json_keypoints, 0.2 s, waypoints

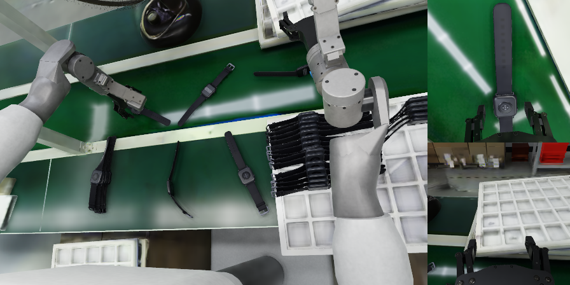R 574 -222 217, 95 15 -27, 15 -99 -1, 72. L 524 319 21, 0 0 -100, -89 45 0, 60. Camera 131 -208 720, 31 32 -89, 1 -94 -34
{"right": {"points": [459.6, -239.5, 249.0, 567.0, -176.3, 217.4, 580.7, -267.6, 216.2]}, "left": {"points": [523.6, 319.3, 140.6, 487.7, 337.2, 20.6, 559.4, 301.1, 20.6]}}

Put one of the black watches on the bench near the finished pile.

{"left": {"points": [523.4, 321.3, 132.6, 489.4, 338.4, 12.6, 557.7, 304.0, 12.7]}}
